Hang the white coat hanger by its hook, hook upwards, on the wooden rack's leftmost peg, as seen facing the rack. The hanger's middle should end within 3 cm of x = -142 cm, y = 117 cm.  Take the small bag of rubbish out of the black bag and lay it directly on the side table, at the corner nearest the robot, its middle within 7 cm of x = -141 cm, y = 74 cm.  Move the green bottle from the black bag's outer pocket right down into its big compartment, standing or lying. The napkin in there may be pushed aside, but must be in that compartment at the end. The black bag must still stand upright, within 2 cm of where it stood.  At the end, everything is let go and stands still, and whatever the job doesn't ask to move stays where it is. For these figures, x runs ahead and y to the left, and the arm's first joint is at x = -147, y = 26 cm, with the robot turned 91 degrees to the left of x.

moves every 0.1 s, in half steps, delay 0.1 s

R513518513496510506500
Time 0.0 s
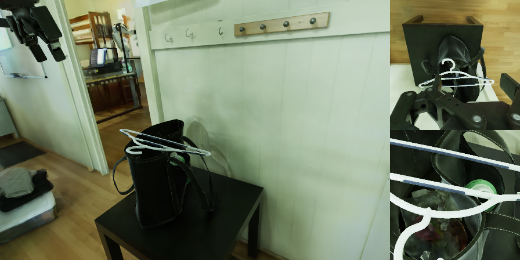C523 R416508373511597520416499554088e381431244

R523534526493520511500
R549566551485540520490
R568592576480556528490
R581612595476566535486
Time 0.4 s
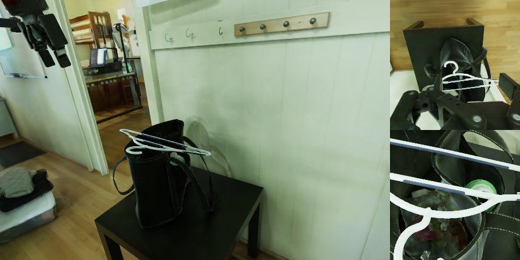C523 R419512375509598515422498563082e383427252

R582624607474572541494
R581628614474572541488
R577626617474574542493
R575624616474574542488
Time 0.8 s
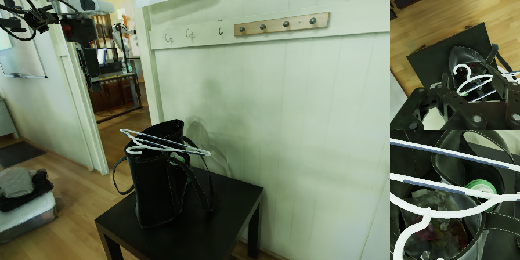C523 R432528386496600502449496586067e395418281

R573622617475574540494
R574622614475574540488
R576620612474574541494
R576618607472574543487
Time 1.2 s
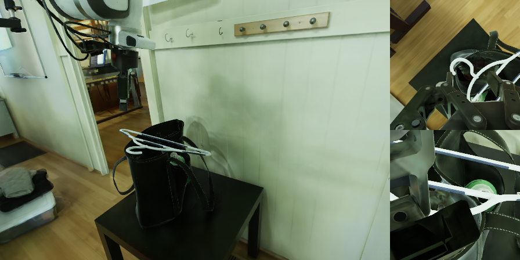C523 R443546401478597496483500599055e417422308

R575616604472574543492
R574612602472572543487
R571608599474570541494
R555584581478556535494
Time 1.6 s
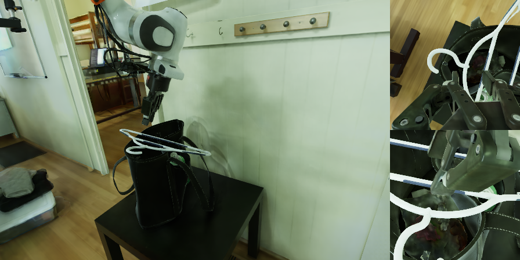C523 R455564415459591497518512598040e436437327

R541564564482542529500
R520532542488526521500
R506508523492516513500
R497492511494508508500
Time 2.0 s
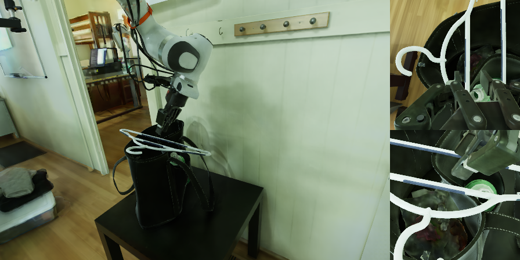C523 R463575424449586500535521591036e447451336

R492486501496506508500
R489486497496504508500
R487490494496504508500
R492492494496502506500
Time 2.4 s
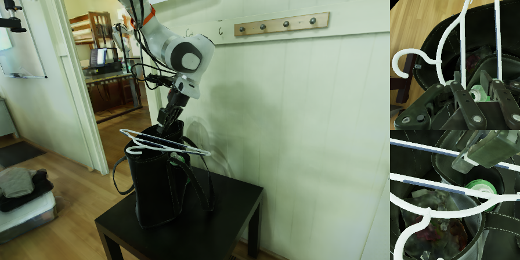C523 R462574425447585500537523590036e448453337

R496496495
R499498496
hold
hold
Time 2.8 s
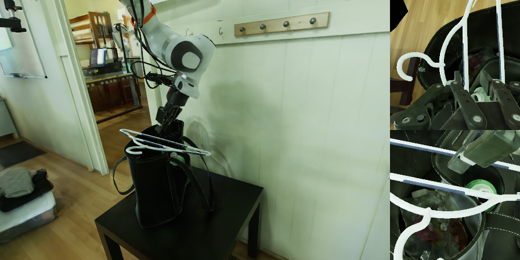C523 R462574425445584499537525590036e448453337

hold
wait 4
R490514501
R480528503
R463554504
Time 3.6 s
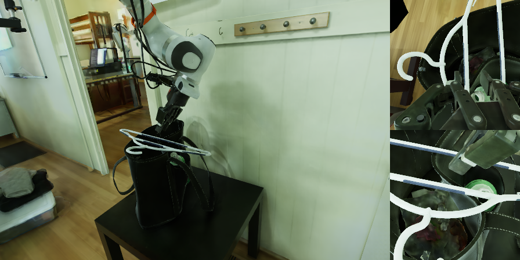C523 R462574424445584499537525590036e448454337

R447576505503500497500
R448580507
R451574506504500494500
R466552505505500496500
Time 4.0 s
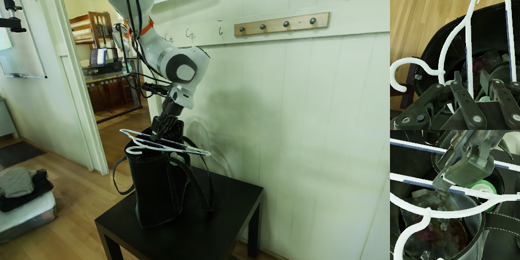C523 R455583424444583498537527589036e447456340

R480534504505500496500
R491518505505502496500
R497510505507500496500
R497506505507500496464
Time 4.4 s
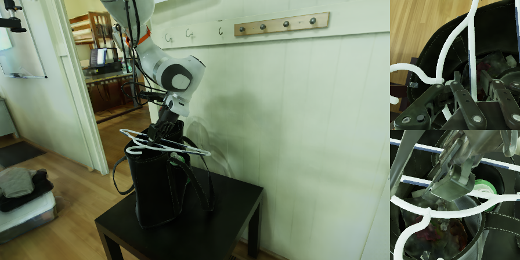C523 R452588424444583497537527589036e447459342

R497504505507500496464
R497504503507500496468
R497504503505500496478
R496502499505498496488
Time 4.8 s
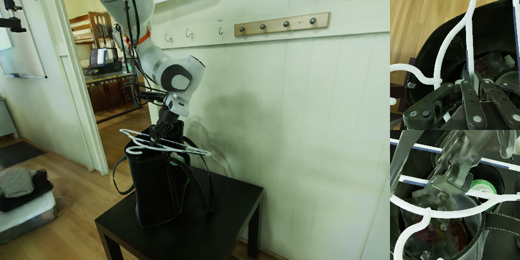C523 R452589425445583499537526589010e447459342

R497500499503498497490
R499498496503500497490
R501496496501500497491
R502496493
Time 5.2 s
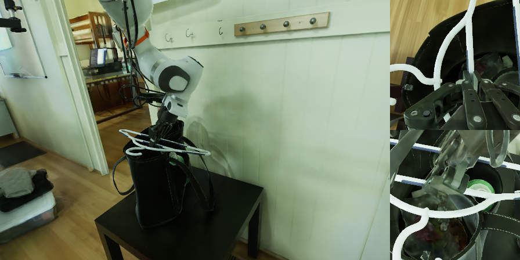C523 R451589426446584500537524590010e447458342

R500496494
R501496496
hold
hold
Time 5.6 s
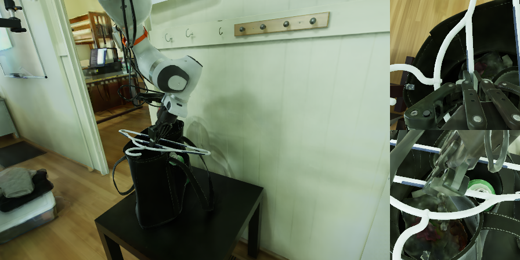C523 R451589425447585500538524590010e446457341

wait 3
R500472500497494499491
R503444501496490495491
R505392503492480488491
R509350501489472480491
R525336500483460470491
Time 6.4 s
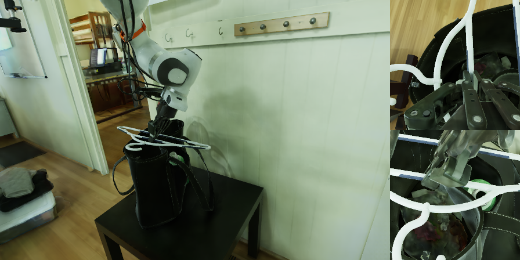C523 R452582425448585498533523591010e444454340

R543340496478454461491
R568368490473444452491
R587396488471436444491
R602416489470430441491
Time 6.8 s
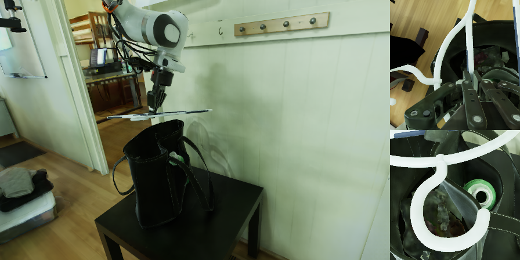C523 R457558424467592480513525596010e436445337

R607424492470426441491
R611424497470424441491
R613420498471424438491
R613420502471422438491
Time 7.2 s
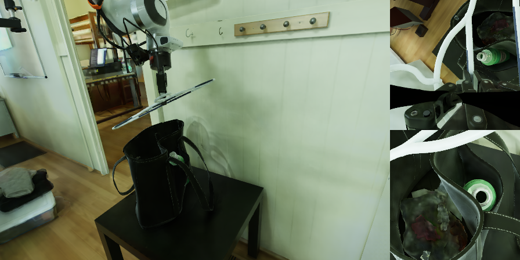C523 R471547422506593463485538591010e430444340

R611420505471422438491
R610424507471422438491
R609430512473422439491
R608440521473420439491
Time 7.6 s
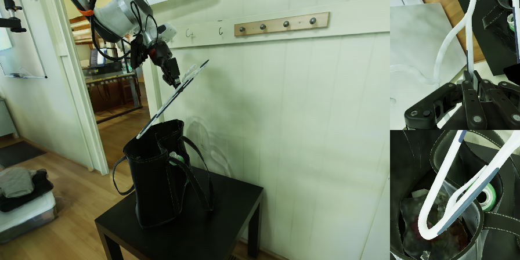C523 R487537422547579460466558575010e424442340

R606446526474418441491
R604452533474416441491
R600456540475416443491
R598460547475416443491
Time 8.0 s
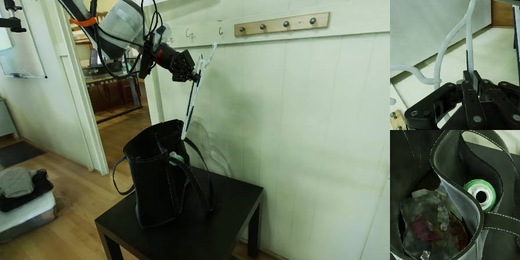C523 R505530425581555477462578550010e422439338

R594464553476416442491
R591466558479416444491
R586470562480416446491
R585470564480416446491
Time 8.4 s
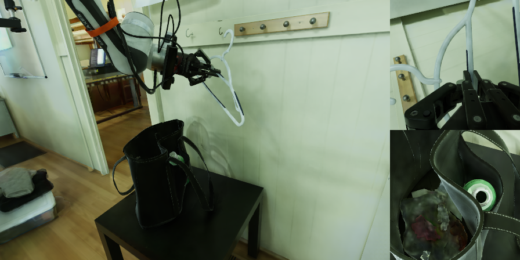C523 R522526430596527509471593522010e424438336

R584472569480418446491
R582480580483430455491
R578488594485440463491
R557492599494460477491
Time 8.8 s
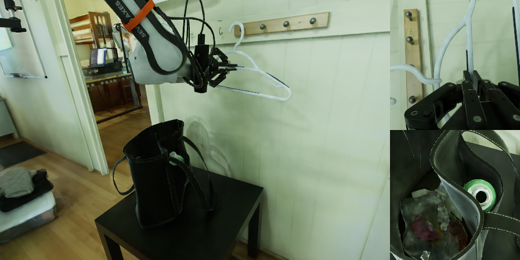C523 R536522434590506542492600502010e428439336

R539494603499474485491
R518496591502484493491
R503498577503486497491
R500496561503488497491
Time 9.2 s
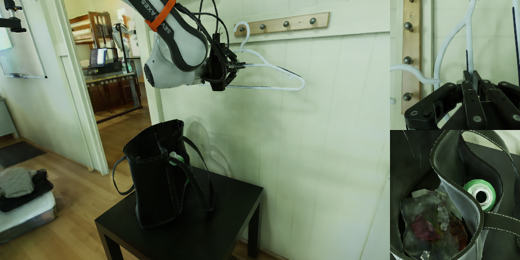C523 R543522441586502550498600498010e432444339

R496494552503488497491
R497494547503490497491
R496494546503490497491
R499494540505492496491
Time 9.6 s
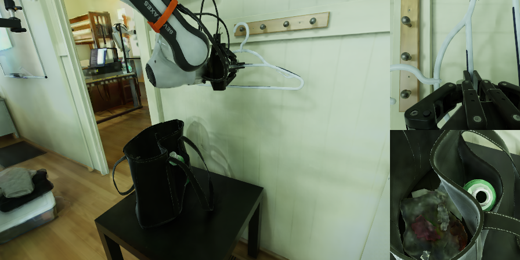C523 R543522443585502552499600498010e433445340

R498494532506494498491
R498496520
R499496509
hold
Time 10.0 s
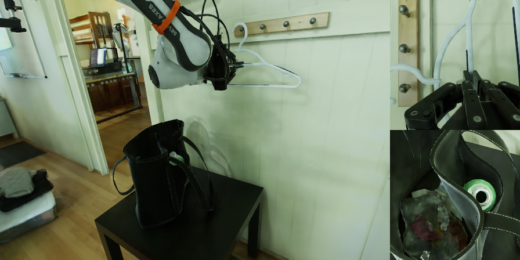C523 R543522448584500555500600500010e433448342

R499496496
R499498496
R498498494
R498498494
R498498494
R498498494
R498498494
R498498494
R498498494
R501496510
R504492524
R510490547
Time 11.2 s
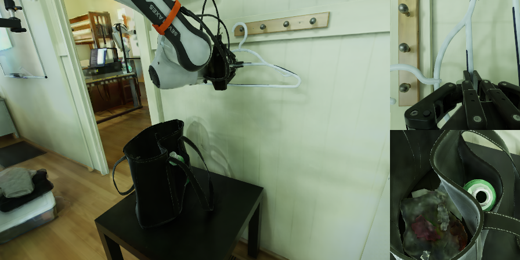C523 R543521449584500555500600500010e433448342

R517488568
R529496573
R539508571
R544518563496504499491
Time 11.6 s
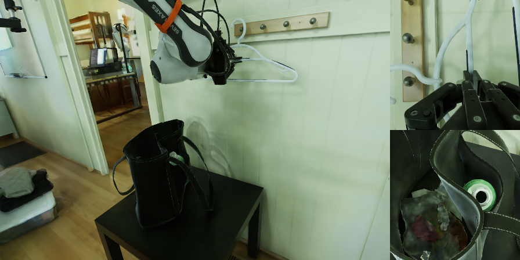C523 R543518455583499556500600502010e434450343

R546524556496504499491
R536532543
R525538532
R516536524
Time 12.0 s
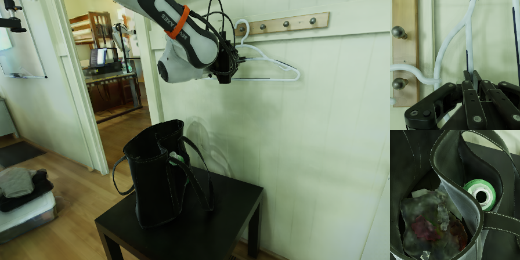C523 R547519461583499556500600502010e437457347

R510532518
R509524514
R508516512
R508512510
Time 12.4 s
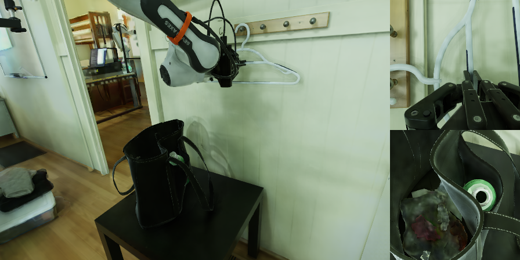C523 R548522462583499556500600501010e438460348

R510512509
R507514508
R507514508
R507514508
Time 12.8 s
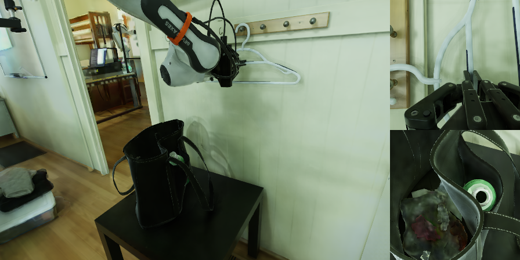C523 R548522463583499556500600501010e438460348

R504510507
R504504505
hold
hold
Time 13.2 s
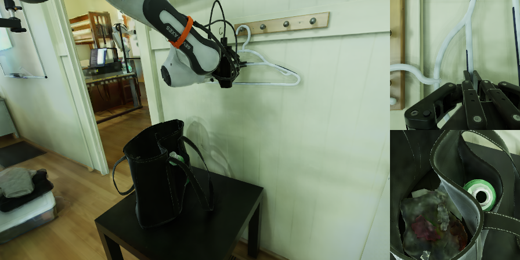C523 R549523464584500555500600500010e439462349

hold
R497502497
R497502497
R497502497
R497502497
R497502497
R497502497
R497502497
R497502497498500501525
R496502495498500501525
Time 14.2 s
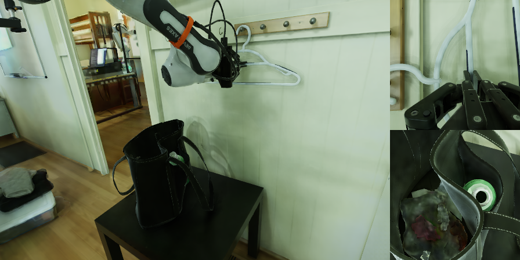C523 R549523464584500555500600500010e439462349

R480502485500500500524
R464496474500500500514
R430496456499502504505
R399490439500502506500
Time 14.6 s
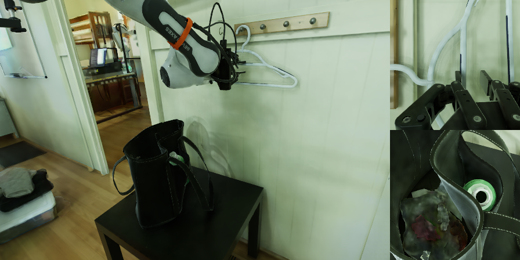C523 R547526463584503555498600498035e438461348

R368506426494510527500
R346524419490516546500
R334540414482520561506
R332548413479520568506
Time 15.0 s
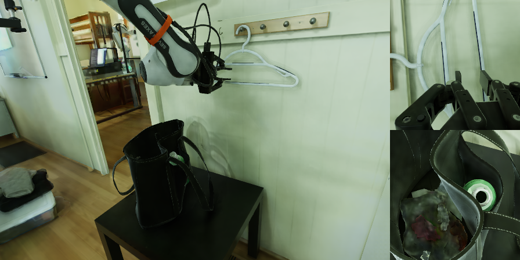C523 R530532456584519551482598494035e432450344

R335552412475520572507
R342554412475522572500
R346558412474522572505
R347562414474522572500
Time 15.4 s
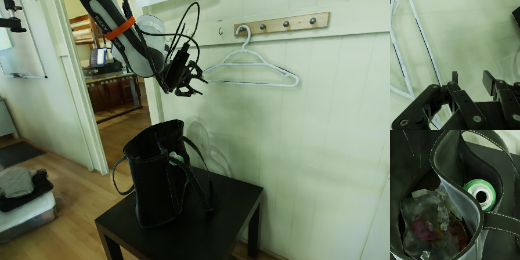C523 R503543447574556537445582487044e426440337

R349564414474522574505
R351566415476520573500
R356566416476520573505
R360566416475522572500
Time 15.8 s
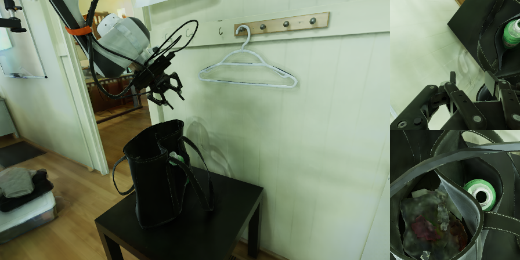C523 R477555438548585521416551485050e425435332

R374572420474522566505
R385580427475520559500
R406594441479516549500
R425612453482514542500
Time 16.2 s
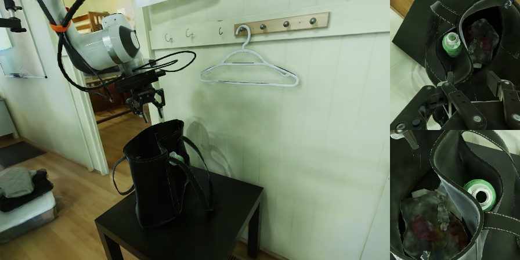C523 R455566428517598508402518490055e427434330

R452636470487512530500
R471652482490510520500
R487664498496508512500
R500672513498508507500
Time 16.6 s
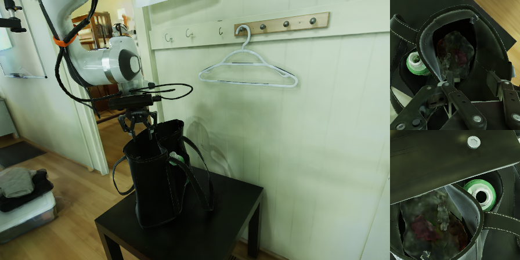C523 R444585422501600500400501492055e432441336

R511672520500508500500
R516672524501506496500
R518640523500506494500
R520610523500506494500
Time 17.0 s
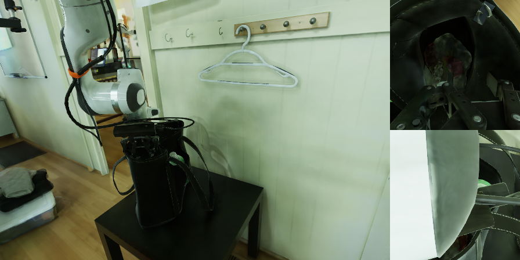C523 R442608421497600500400497493055e436455346

R524566521499506492500
R527536518499506492500
R526516514499506492500
R525510511499504492500
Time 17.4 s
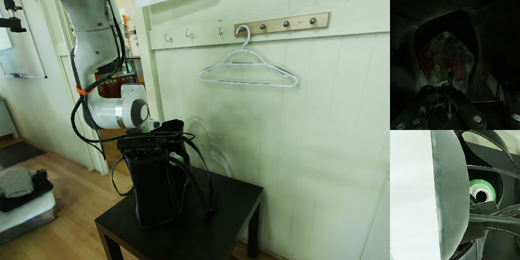C523 R441618423496600500400496493055e437463351

R523508507499504492500
R522510503499504492500
R520510502498506494500
R513510502499504496500
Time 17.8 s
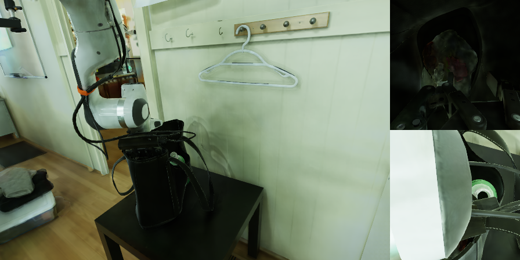C523 R443618424498600500400498494055e437464351

R509506501
R504504501
hold
hold
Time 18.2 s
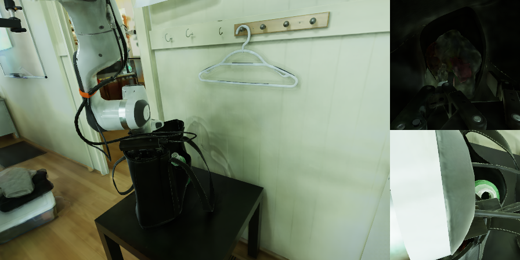C523 R444619424500600500400500495055e437465352

hold
R499498498
R499498496
R499498496
R499498496
R499498496
R499498496
R500516500
R503534501499498498500
R504570505499496498509
R506600511501496497509
R506624519501494497512
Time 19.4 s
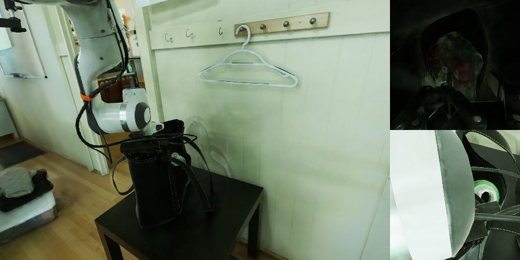C523 R445624423501600498400501494065e436470354

R506636525504494499505
R505632528506494498506
R503628527506496500500
R503612522506496500500
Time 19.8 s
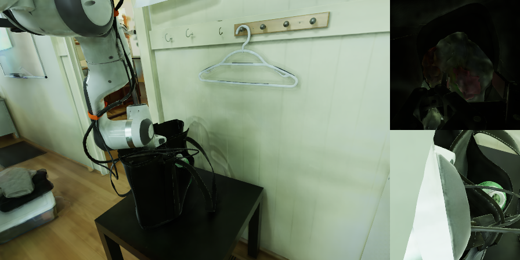C523 R446639424502600497400502493071e436482358

R502598518506496500500
R501578515504496501500
R500562513
R499544511
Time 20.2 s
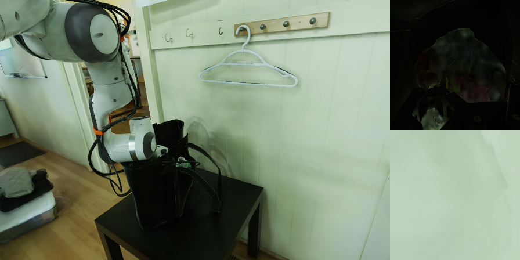C523 R446650425502600498400502492072e436493359

R500534506
R499526503
R498524501
R497522499503496501460
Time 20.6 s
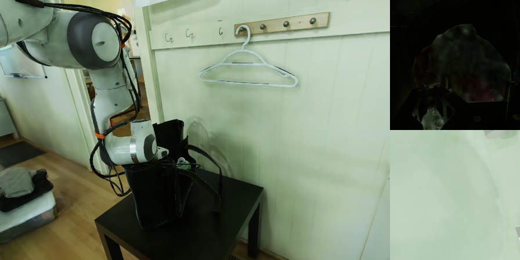C523 R446652427502600499400502493072e436496360

R497522499503496501460
R497520497503498501460
R497516499503498501460
R497514499503500501460
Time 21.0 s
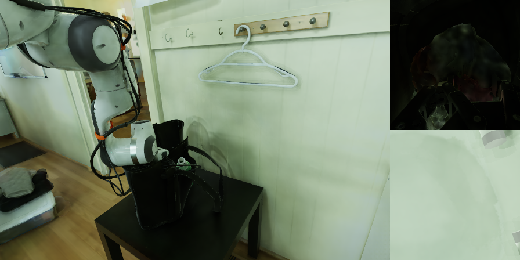C523 R446653427502600499400502491055e436497360

R497512499503500501460
R497512499503500501460
R497512499
R497512499
R497512499
R497512499
R497512499
R497512499
R497512499
R497512499
R497512499
R497512499
R497512499
R497512499
R497512499
R497512499
R497512499
R497512499
R497512499
R497496499
R497478499
R497442499
R497408497
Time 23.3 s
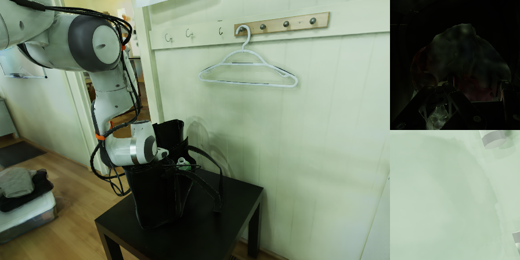C523 R446653427502600499400502491055e436496360

R494370489501498502490
R489342479
R483324468497496505490
R477316457496496506490
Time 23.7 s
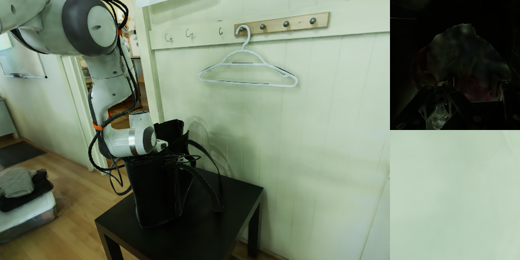C523 R447642429503600502401503490055e435487359

R474312448496494506490
R476312441494494506490
R478308440494496506490
R480306441493498504490
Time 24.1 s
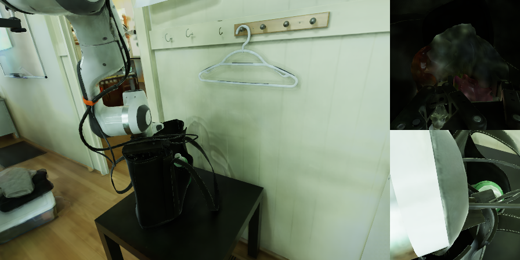C523 R445621429502600503401502488055e435468353

R486302446493498504490
R487300449492500503490
R488300451492500503490
R490302453494500502490
